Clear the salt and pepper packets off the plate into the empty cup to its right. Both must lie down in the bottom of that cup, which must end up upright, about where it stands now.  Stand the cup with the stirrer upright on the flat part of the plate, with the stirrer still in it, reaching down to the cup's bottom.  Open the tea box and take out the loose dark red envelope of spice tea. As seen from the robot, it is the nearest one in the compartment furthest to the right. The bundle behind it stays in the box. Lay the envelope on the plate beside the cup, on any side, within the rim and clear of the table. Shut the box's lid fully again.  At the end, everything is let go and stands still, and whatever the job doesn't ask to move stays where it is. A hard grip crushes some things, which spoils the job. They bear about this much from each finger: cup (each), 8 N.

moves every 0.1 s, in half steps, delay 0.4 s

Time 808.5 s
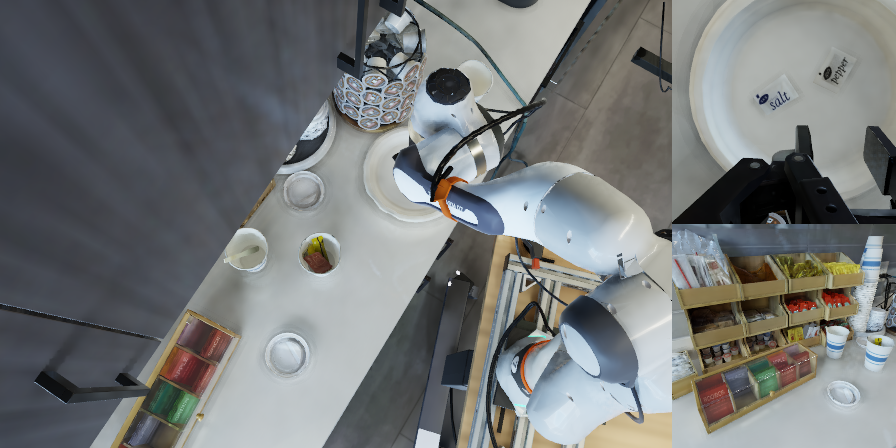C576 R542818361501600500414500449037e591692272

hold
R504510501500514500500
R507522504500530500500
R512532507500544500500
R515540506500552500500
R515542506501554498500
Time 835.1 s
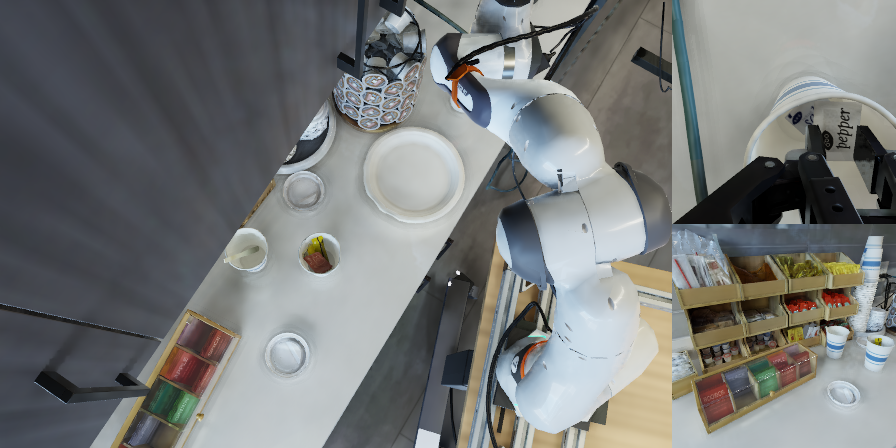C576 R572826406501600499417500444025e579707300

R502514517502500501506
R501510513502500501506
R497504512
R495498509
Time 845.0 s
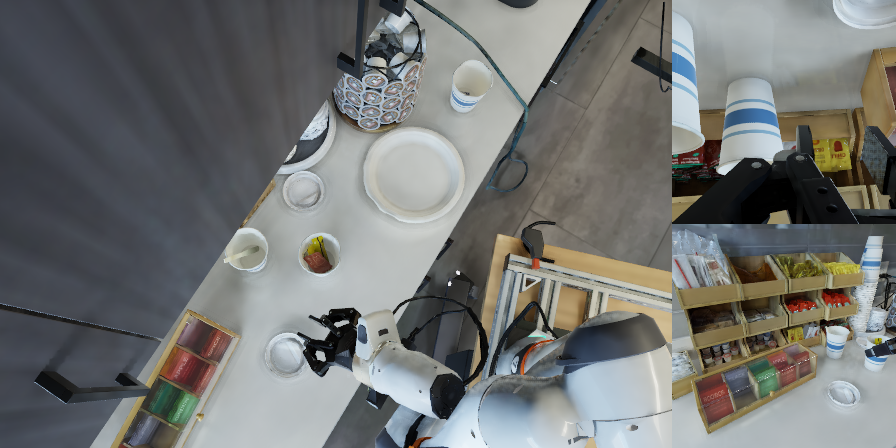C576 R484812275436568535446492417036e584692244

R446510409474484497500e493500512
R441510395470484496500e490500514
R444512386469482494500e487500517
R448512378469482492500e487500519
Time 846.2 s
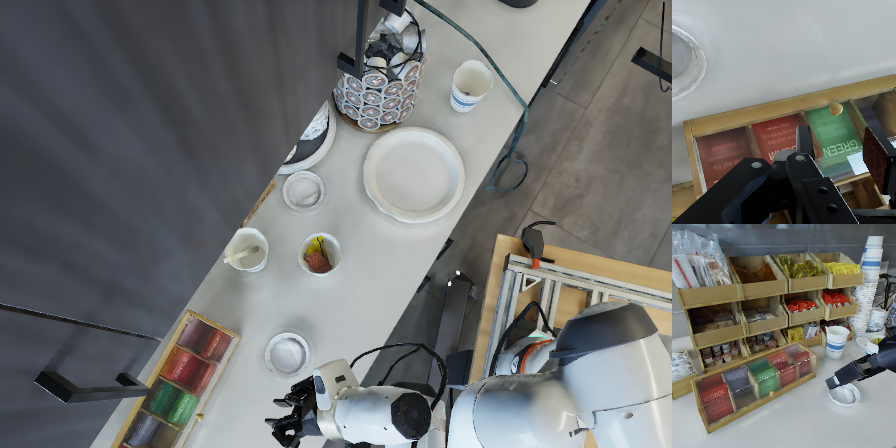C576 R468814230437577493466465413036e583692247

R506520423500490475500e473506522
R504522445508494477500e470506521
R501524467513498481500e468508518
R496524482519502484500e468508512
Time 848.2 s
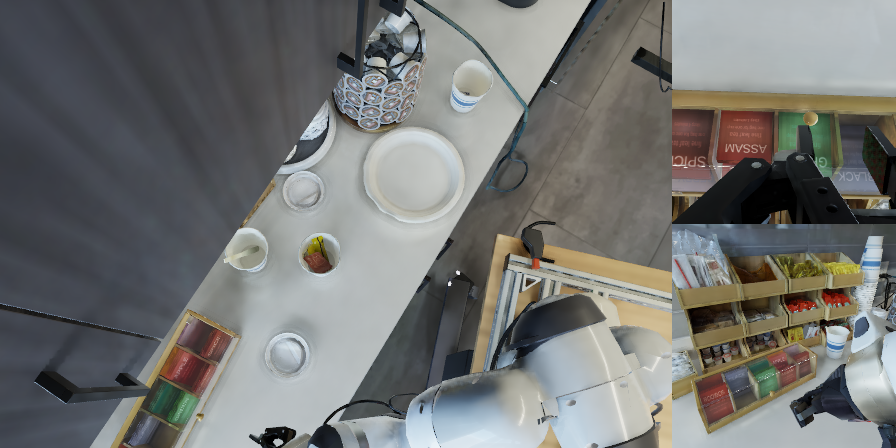C576 R455817221438574528459500409036e571696249

R458480511508502517500e481508495
R466488510506502510500e483508495
R476494506505502505500e485508496
R481498503505502503500
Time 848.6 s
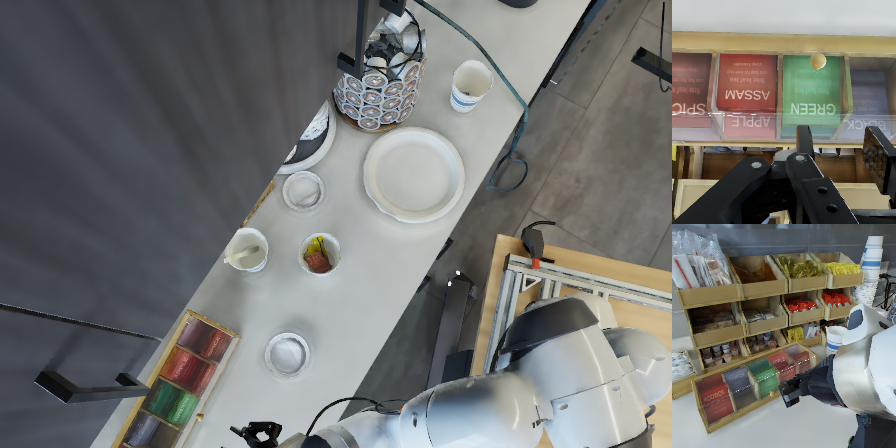C576 R447811224430563533457500410036e570696248

R485500502
R485502502
R486502505
R487504503
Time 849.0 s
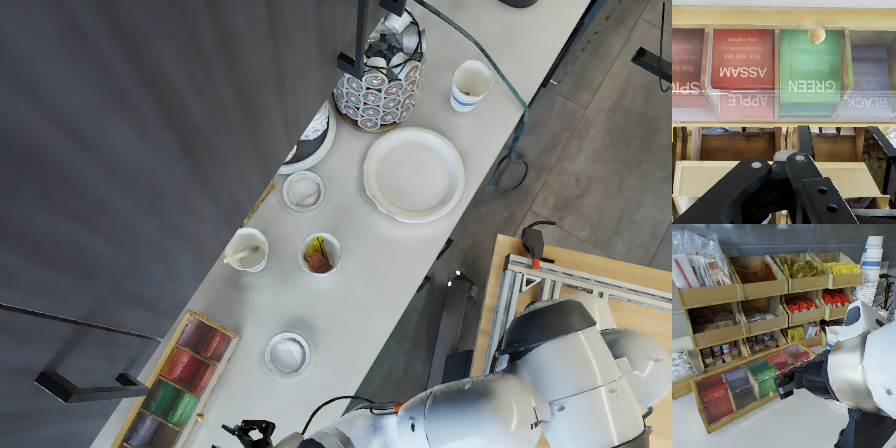C576 R445809225428560534457499410036e569697248

R491504502
R496502501
hold
hold
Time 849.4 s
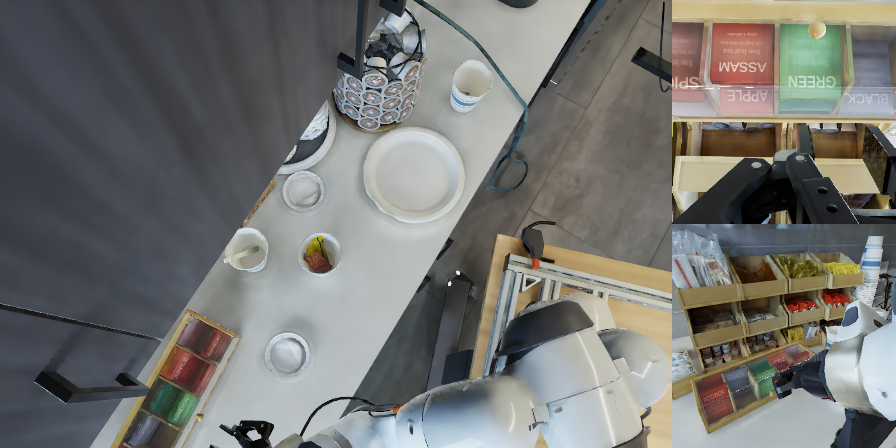C576 R444809225427559535456500410036e568697248

hold
hold
hold
hold
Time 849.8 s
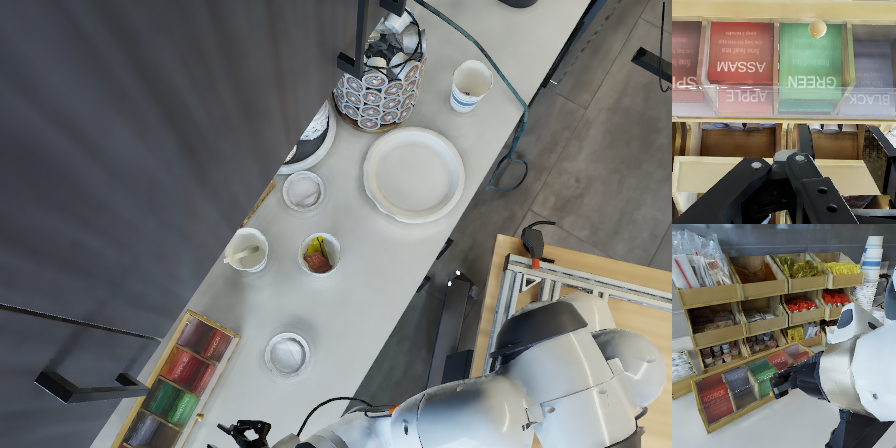C576 R443810225427559536456500410036e566698247

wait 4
R495526503502500507500
R490556506505500512500
R492564506505502512500
R491586504505502512500
R485594502507502514500
R484578500505502514500
R477582502503502513500
R470580504503502513500
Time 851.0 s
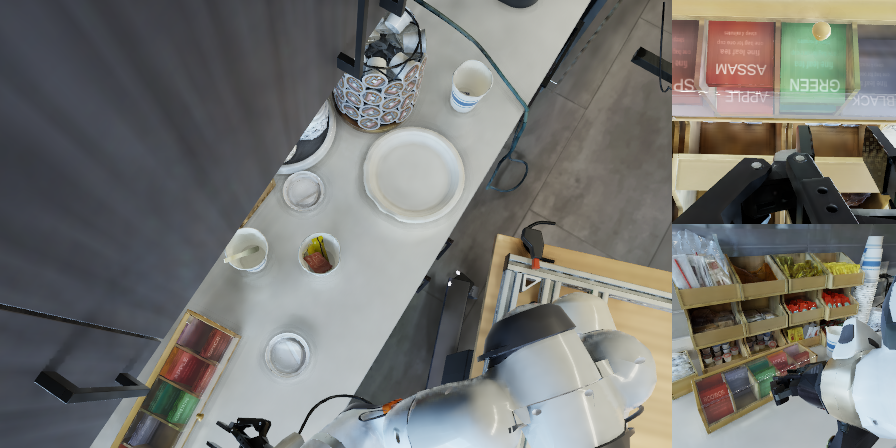C576 R442815226424553537457501410036e563700247

R472566505502502509500
R467562508500502506500
R464550509
R463542509499502504500
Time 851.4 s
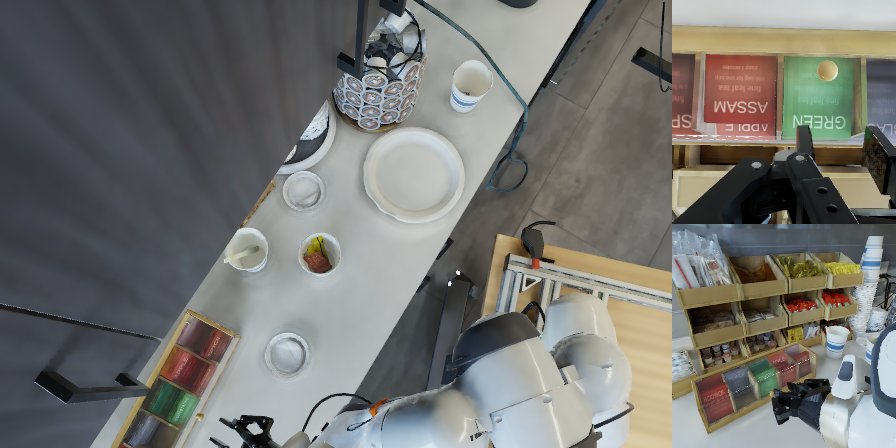C576 R441825227420545540456501410036e555705245

R469536508
R473532507
R478528506
R478526506
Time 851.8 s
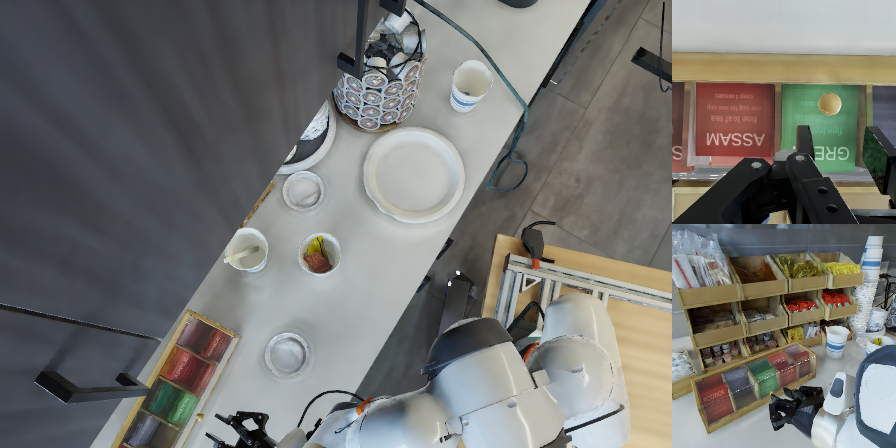C576 R436833229418541541456501410036e547711244

R480524507e475522516
R480524507e474522518
R481526509
R485524509
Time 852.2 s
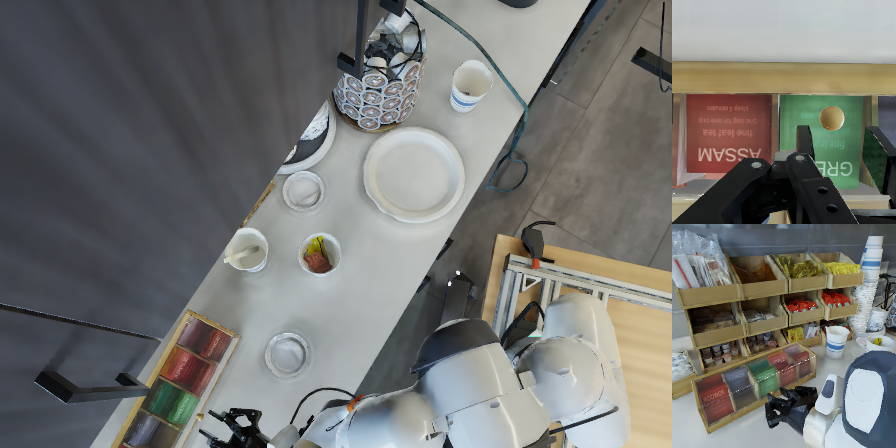C576 R433835230418540541455501411036e544714244

R490522506
R496520501
R498518499
R498514501
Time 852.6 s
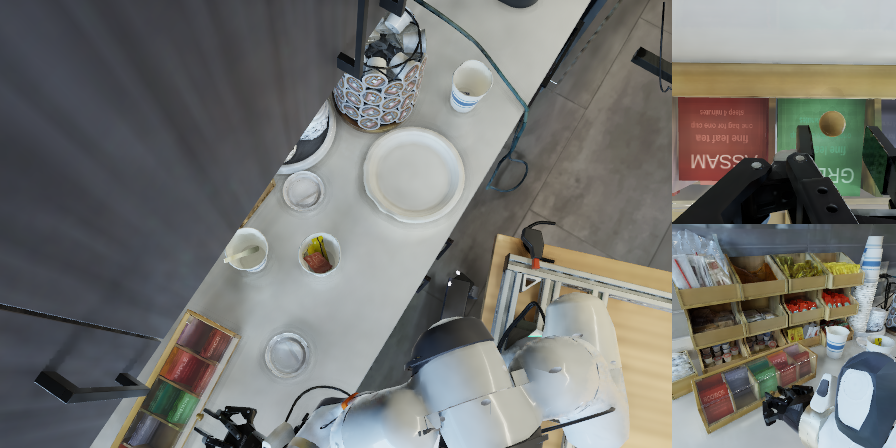C576 R430836232418539541455500410036e543715244

R498508501
R498504501
hold
hold
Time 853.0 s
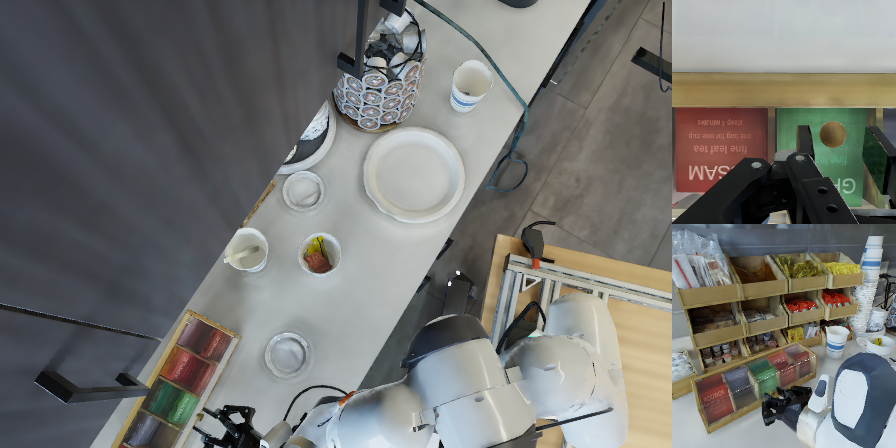C576 R430838232418540541455499411036e541716245

hold
hold
hold
R502498501502500501464
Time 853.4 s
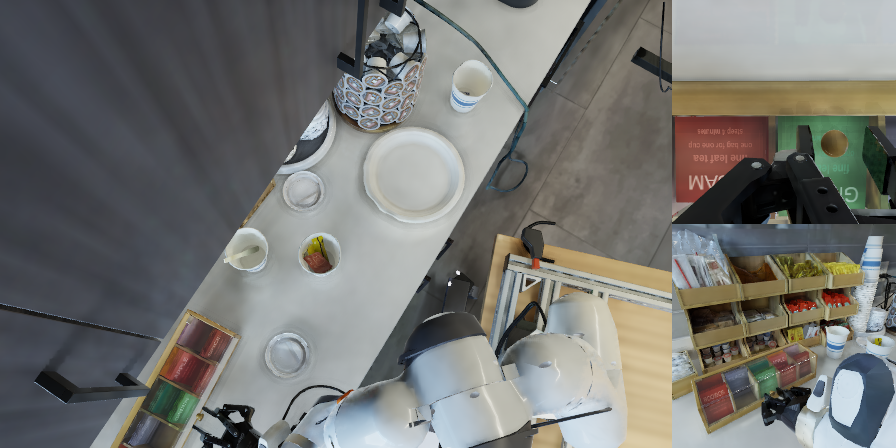C576 R429839232418541541455499411036e541717246

R502498501500500500464
R502498501500500500467
R502498501500500500478
R502498501500500500484
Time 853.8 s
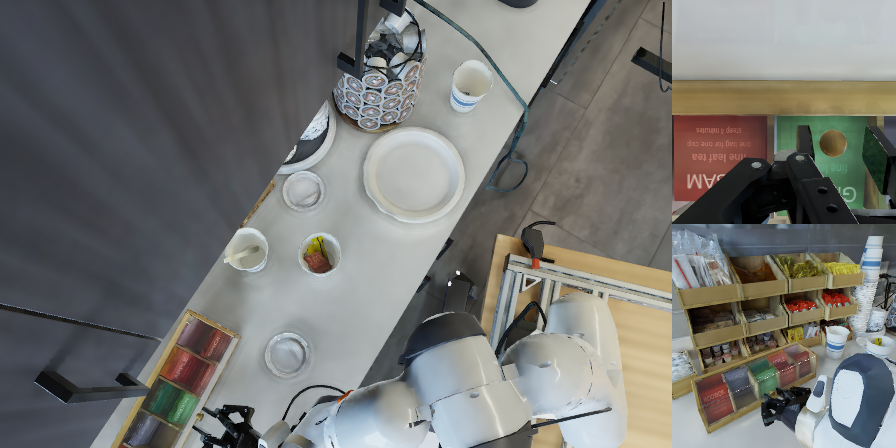C576 R429839232418541541455500411033e541717246

R502498501500500500484
R502498501500500500484
hold
hold
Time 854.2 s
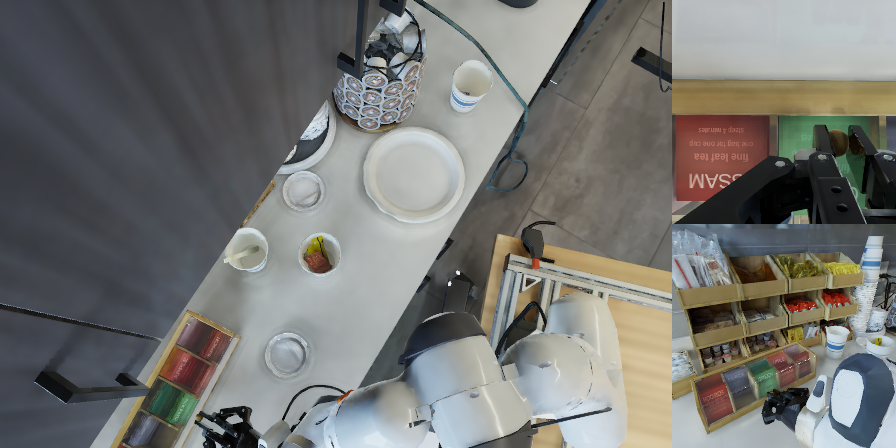C576 R429838232418541541455500411017e541717246

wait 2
R504494501
R506488500
R511474499
R516460496
R520440495
R522422494
R520406495
R515394498
R510392503
R504392507
R496400514
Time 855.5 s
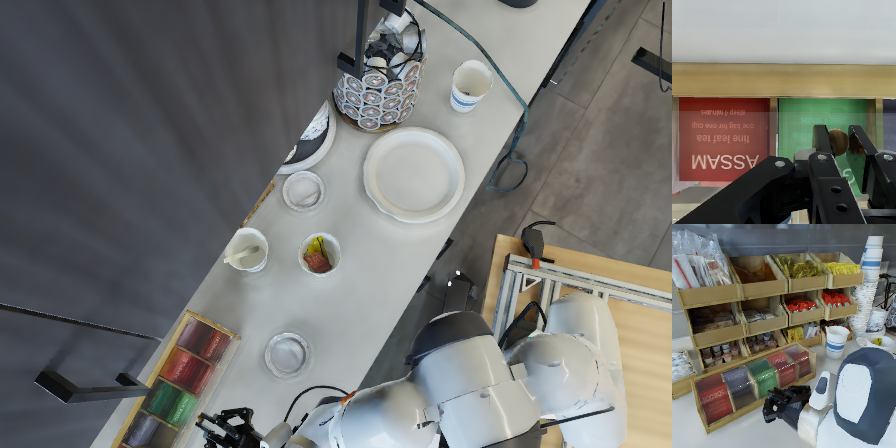C576 R431833231418541541456500410017e545713246

R491406516
R487414519499502498490
R484420523497502495490
R479428523493502488490
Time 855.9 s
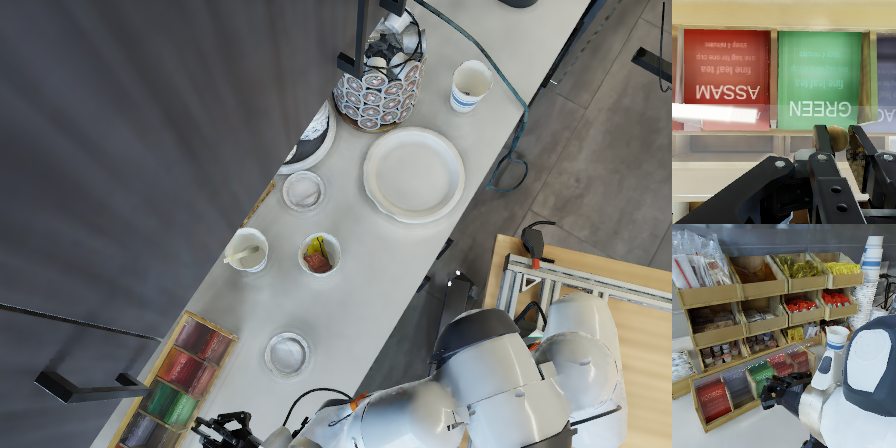C576 R431820230418541540456500410017e551707247

R473432522491504481490
R470436521486504474490
R468440520482502468490
R463446521480502466490
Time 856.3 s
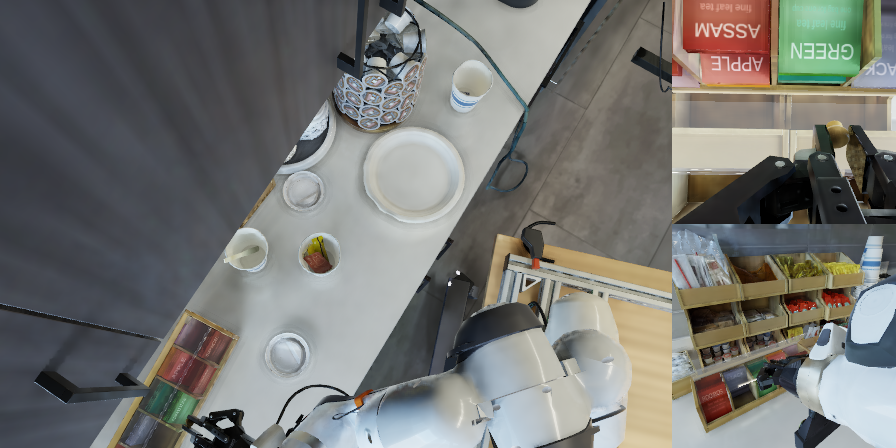C576 R429811232419543540456501410017e556704248

R461450521479500463490
R461454521478500465490
R460460516480500466490
R459466514480500468490
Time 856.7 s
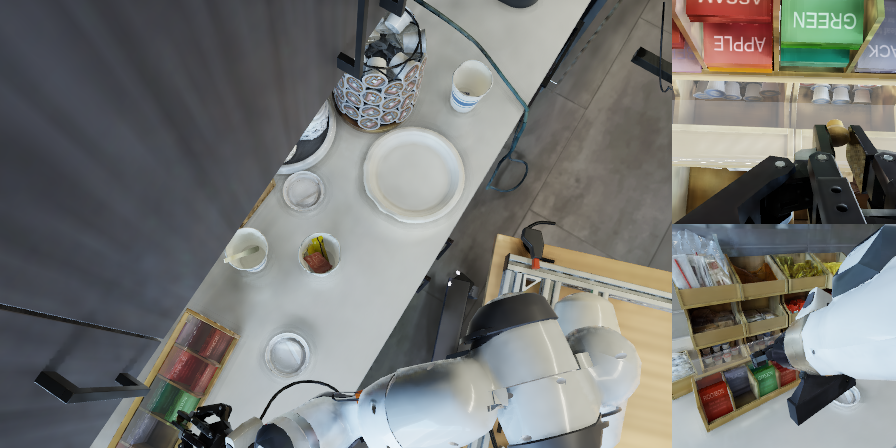C576 R426805234427557538455502411017e558702251

R456470509480498468490
R452474508480500468490
R452478508481500470490
R460484504487500480490
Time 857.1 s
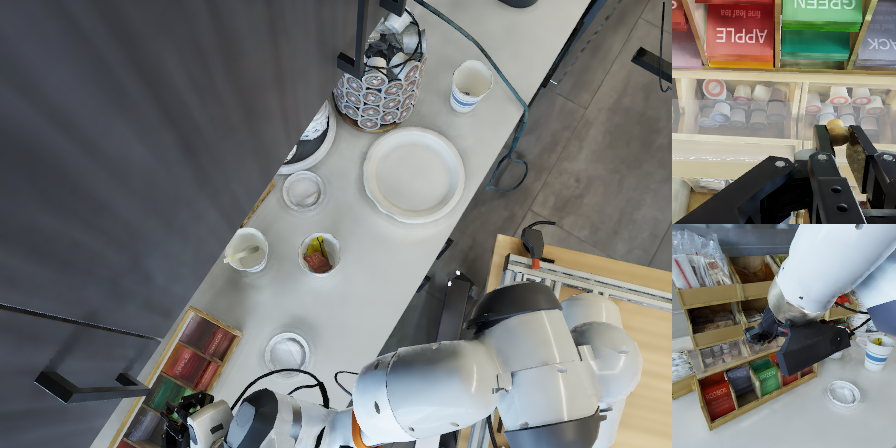C576 R422800238440573532455502411017e558702254

R462486502487500480490
R465488501486500482490
R467490501488502482490
R469492500488502482490
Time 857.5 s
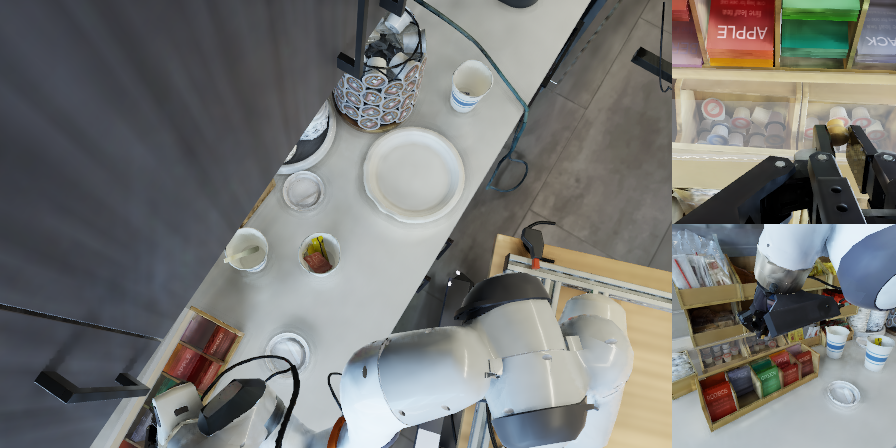C576 R418797240453585525455502410017e555704257

R469492500488502482490
R471494501488502484490
R471494499487502486490
R474496497489502489490
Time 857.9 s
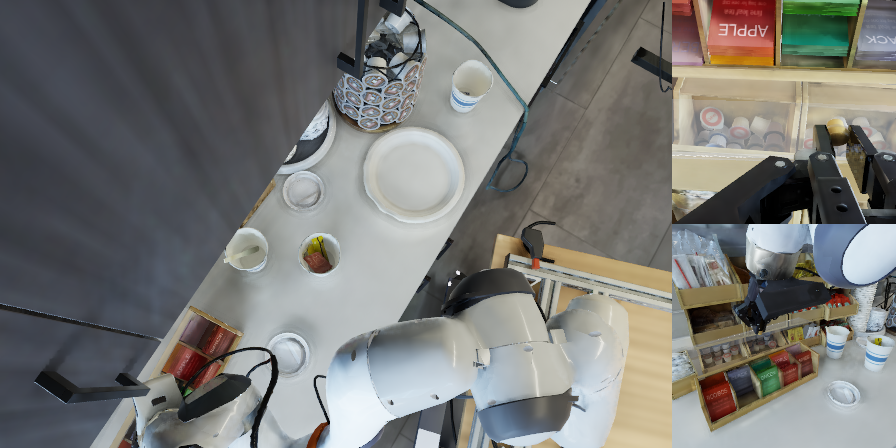C576 R415796241461590521456502410017e551707259

R478496496490502491490
R483498495491502494490
R485498494493502496490
R489498493492502498490
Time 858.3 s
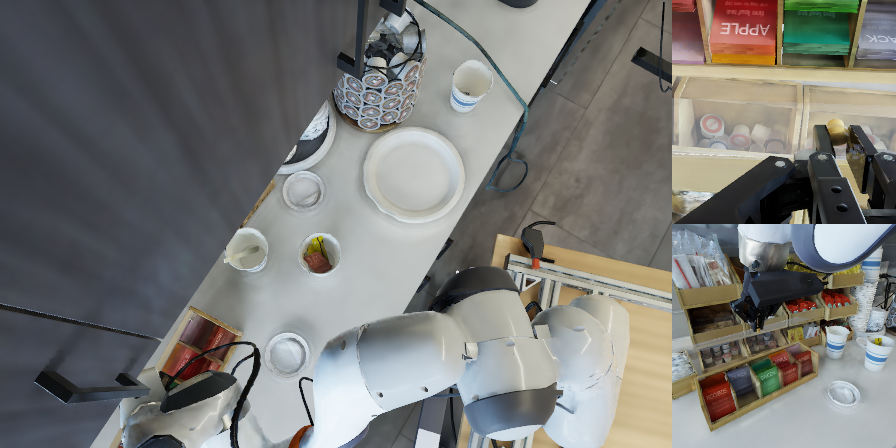C576 R413795242467592519456503410016e548710260

R489498493492502498490
R492498492492502498490
R494500492
R496500493
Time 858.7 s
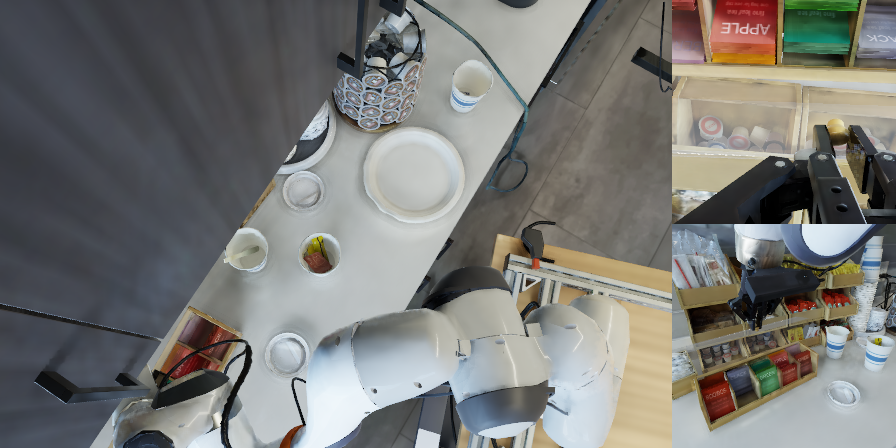C576 R412795243469593518456503410016e546711261

R500500494
R501500496
hold
hold
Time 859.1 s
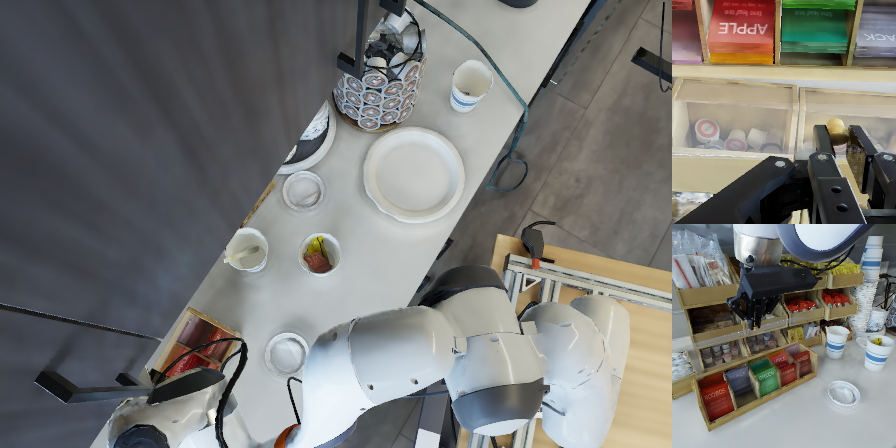C576 R411795242470594516455501411016e545712261

hold
hold
hold
hold
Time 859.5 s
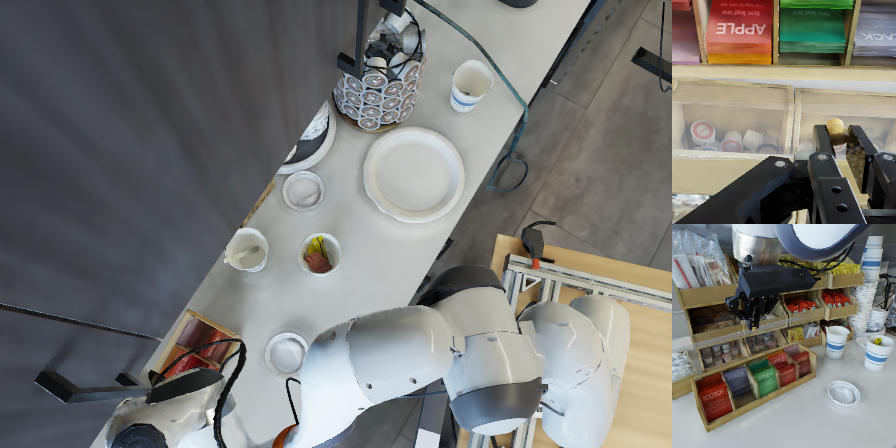C576 R410795242470594515455500411016e545713261

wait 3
R504500501502500501520
R504500501502500501520
R504500501502500501520
R503502503502500501511
R502502507
R502502507
R502502507
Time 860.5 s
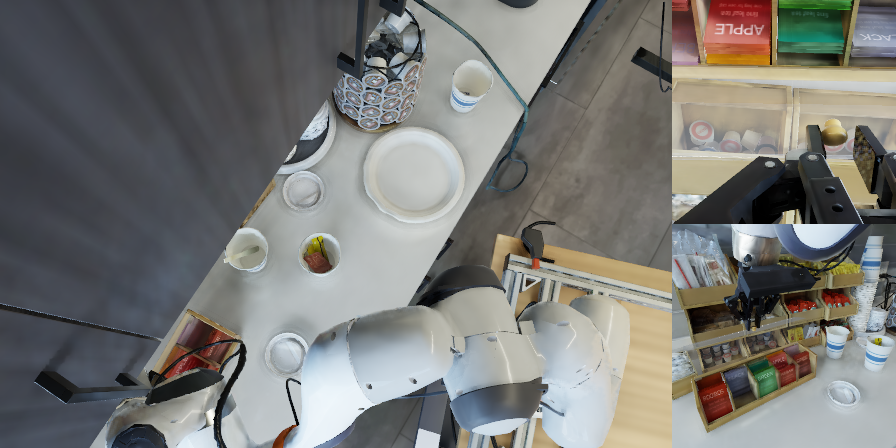C576 R410795241470594515455500411030e545713261

R502502507
R502502507
R502502507
R503500505
hold
R513478499502496501500
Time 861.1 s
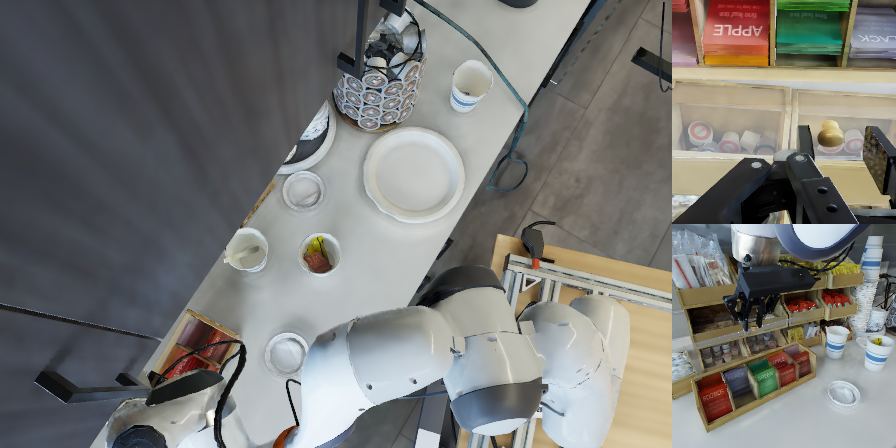C576 R410795241470594515455500411036e545713261

R522460495504492501500
R546462498511478499500
R568474500516464496500
R584490502519456493500
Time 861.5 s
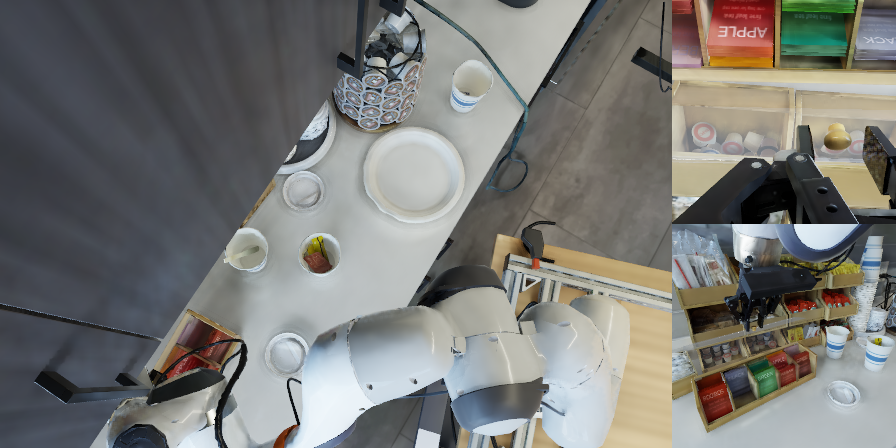C576 R411795242470594515455500411036e546712261

R588502505520452493500
R582512510520450493500
R575516512522448494500
R564522515522446494534
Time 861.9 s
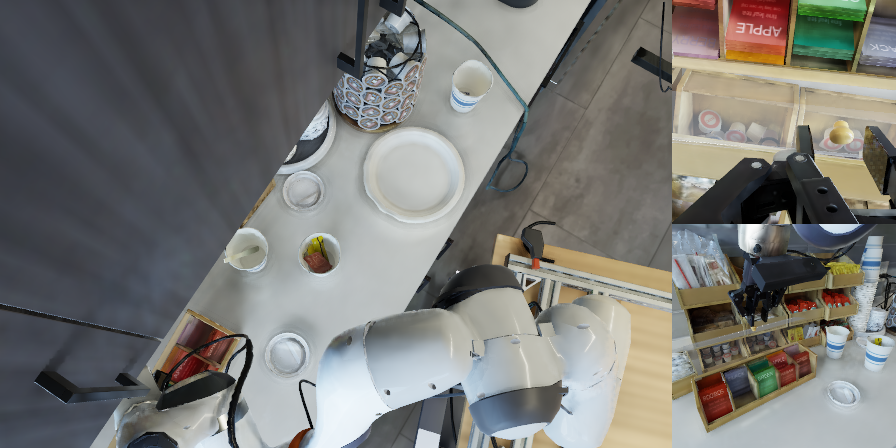C576 R418790242469593518467507406036e552707260

R556524517522446494534
R546526521522446495531
R537528522524446496521
R531532523524446496511
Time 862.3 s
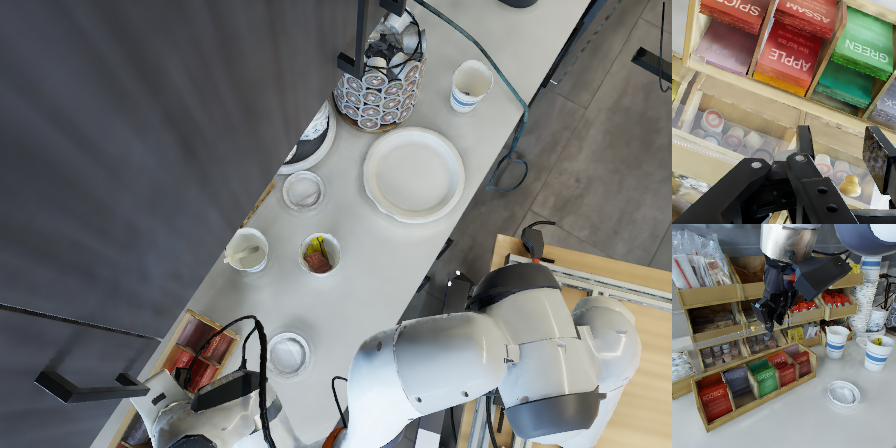C576 R428793244469593520487517402037e560701260

R527534522524446496500
R522534520521446497500
R519534522521446497500
R517534523521446497500
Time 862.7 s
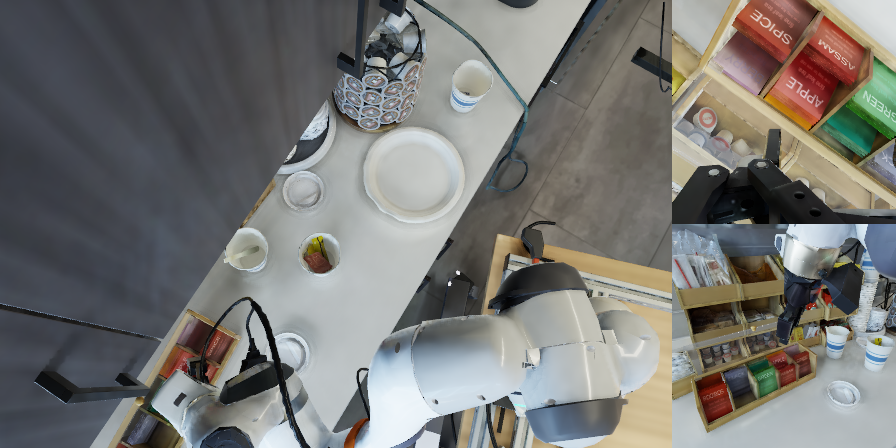C576 R436798248467592523513528405069e565698259

R515534523524446496500
R512534524524446496500
R508534523521446497500
R501540527521446497500
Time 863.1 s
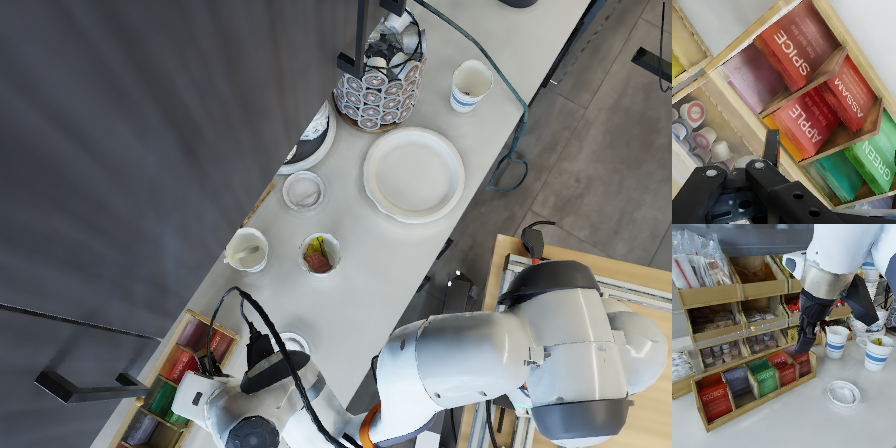C576 R440806252464590524537537415070e568697260

R496544530521446497500
R480548528518452496500
R467548522511462497500
R457544515506470500500
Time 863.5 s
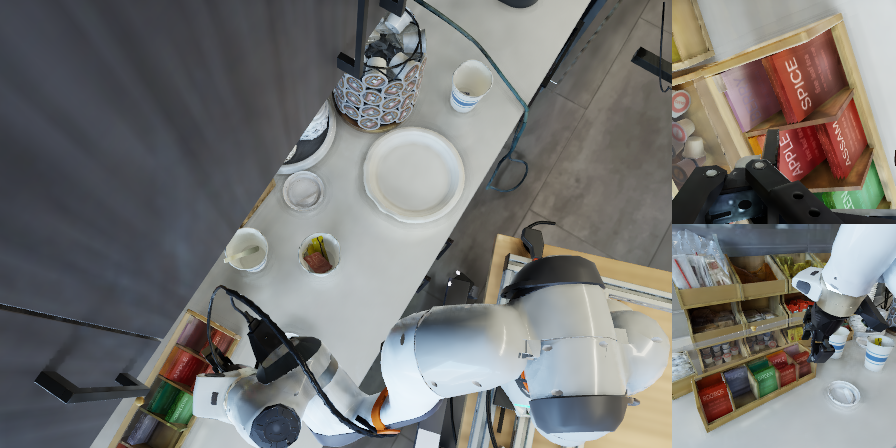C576 R445814258461588525560546434070e568697262

R452536510504476501500
R448528507504478501500
R450518501501484502500
R449512497499488504500
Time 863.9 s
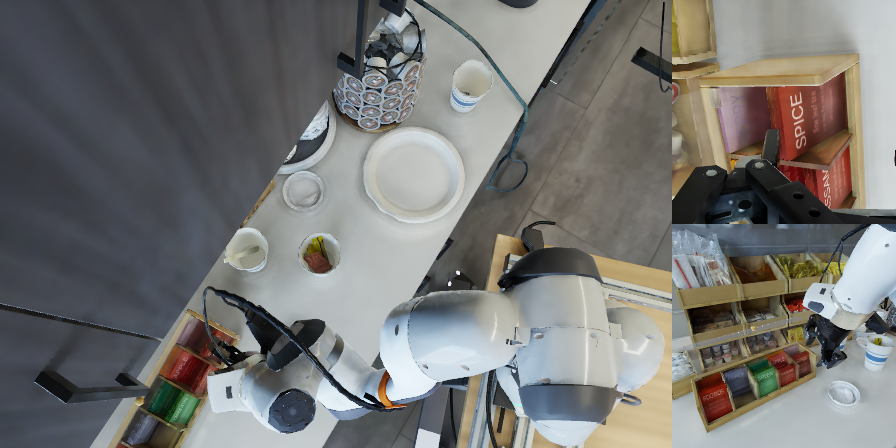C576 R447821264459587526572549451070e566699265

R449510497499490504500
R449510497499490504500
R449510499499490504500
R449512499499492504500
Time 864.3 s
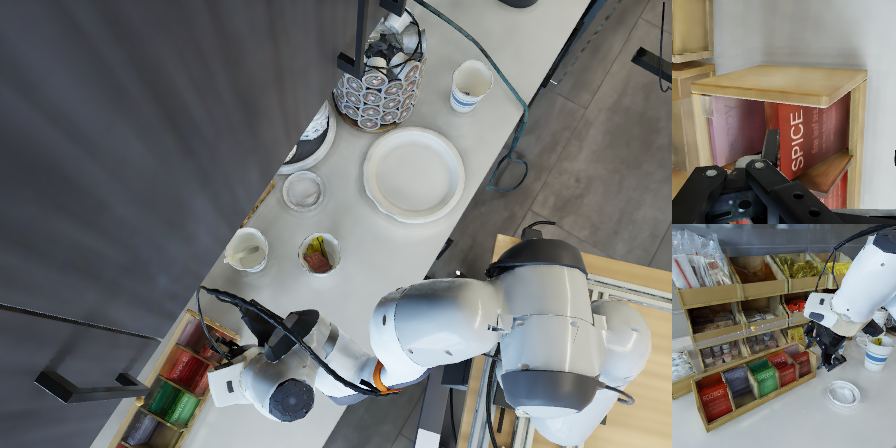C576 R445825266458587526575549456070e562701267

R451510497499492504500
R456506494497492503500
R459504491497494503500
R461500490497494503500
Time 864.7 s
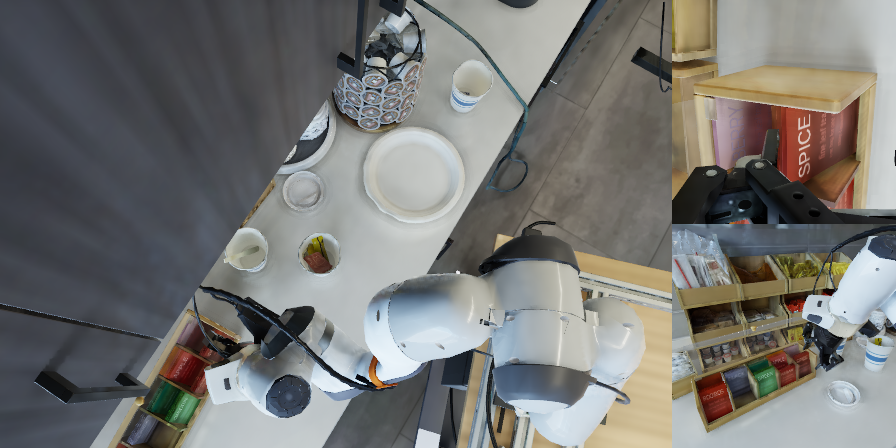C576 R443826267458587526576549458070e560702269

R463500490499494504500
R464500488499494504500
R468502489499494502500
R477504492
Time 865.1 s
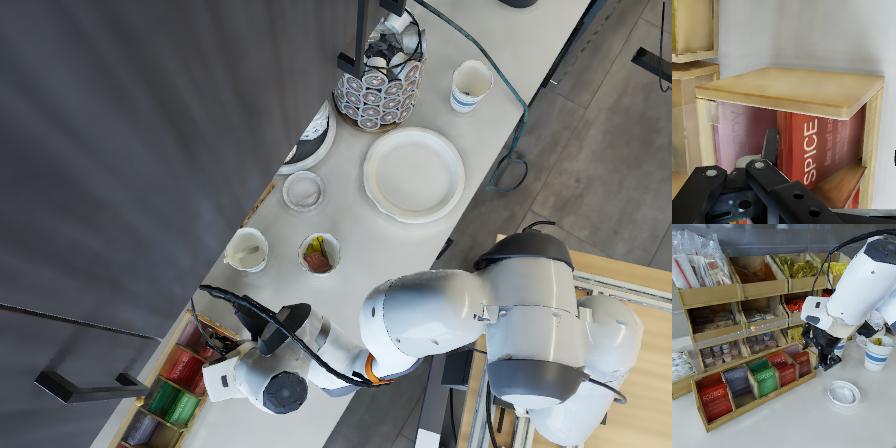C576 R442827268458587525576549458070e559703270

R487502494
R496500499
R500498500
R504496501
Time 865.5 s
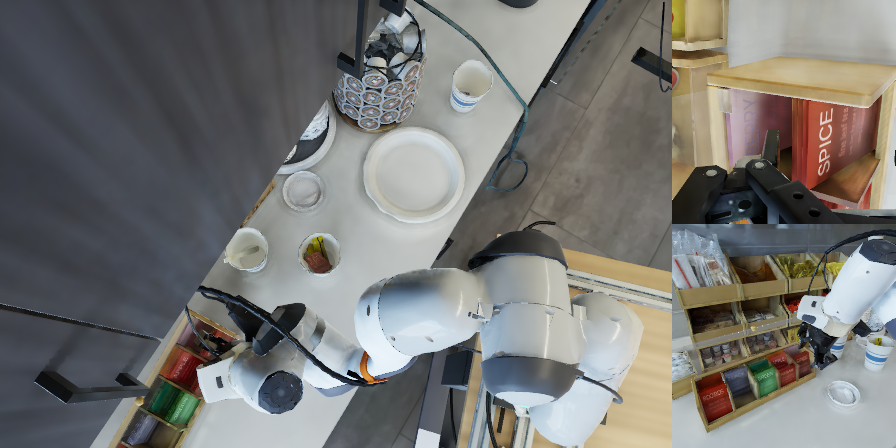C576 R438827267456587524577550460070e557704271

R504496501
R504496501
R506496502
R506496502
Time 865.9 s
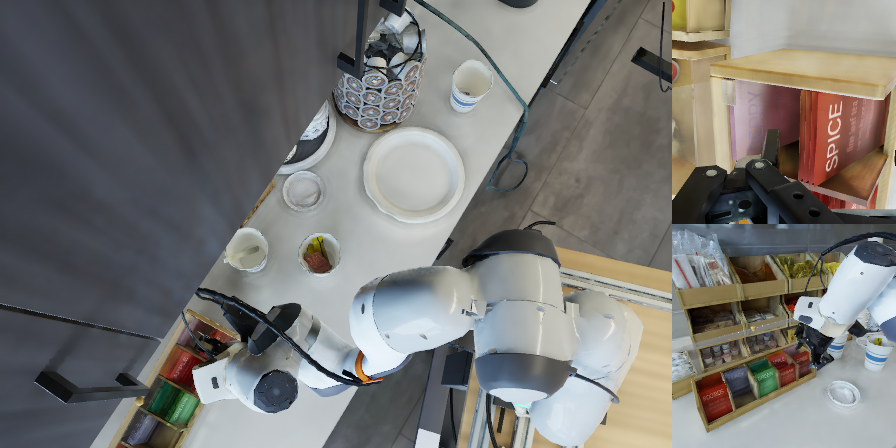C576 R437827266456587523577550460070e556705271

R506496502
R506496502
R506496502
R498506506
R493516511
R493526511
R494536509
R494540500
R493540496496504501500
R496532491495506503500
R499524489495506503500
R504514486495504503500
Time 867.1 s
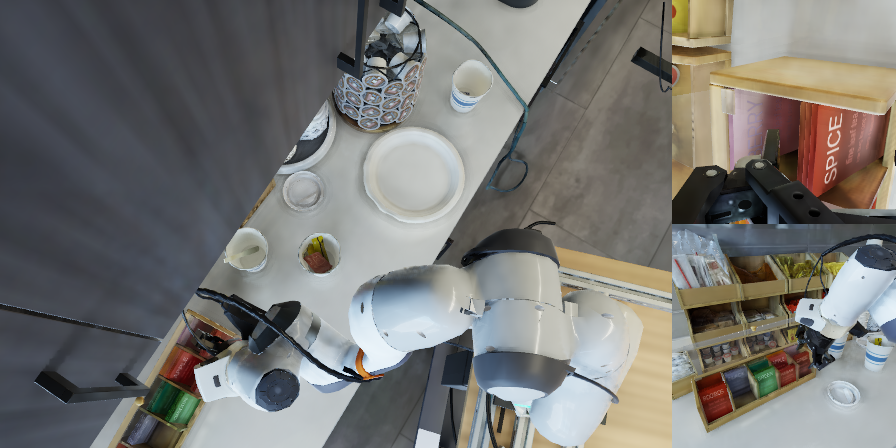C576 R438830268456586525578550462070e555706272

R510506484495504503500
R519502482496504501500
R527498482496504501500
R531494484
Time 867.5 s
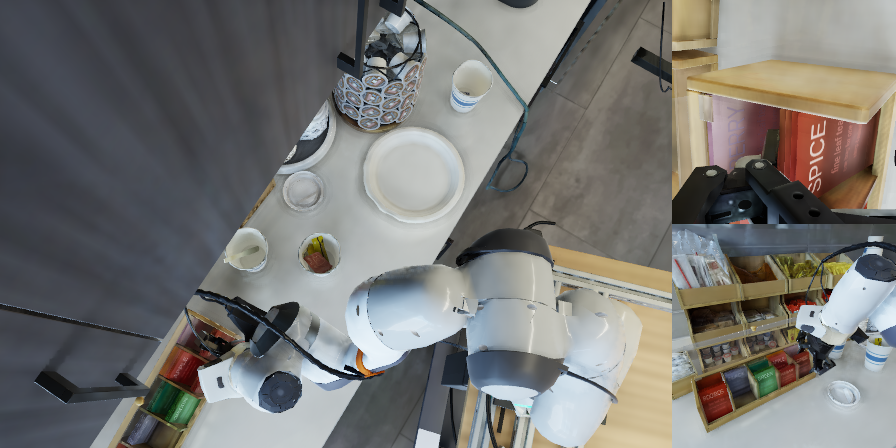C576 R439832267456586525577550462070e554707272

R534492482
R533492484
R531492484
R526494486
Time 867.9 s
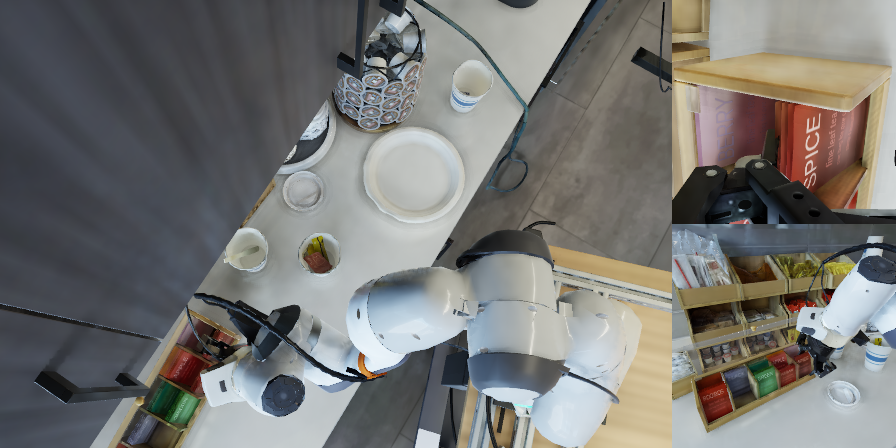C576 R440833265456587524578550462070e555706271

R522494489
R515496491
R512496493
R503498497
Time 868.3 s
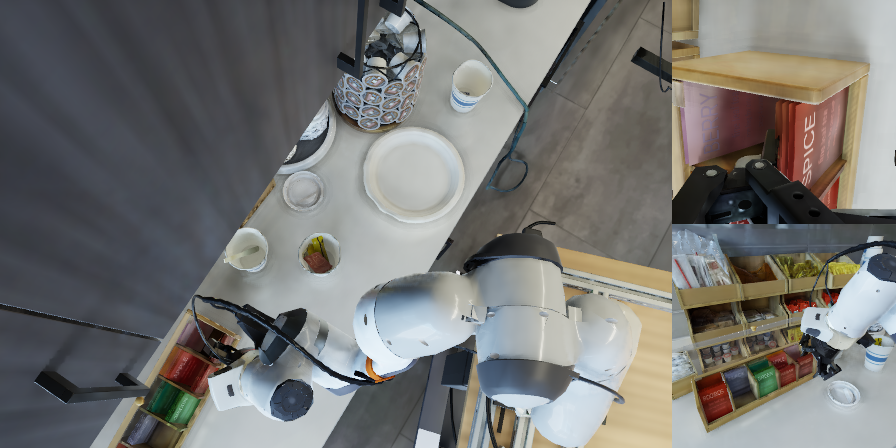C576 R443832264456587524578550461070e557705270

R496500501
R486500505
R477502508
R472502513
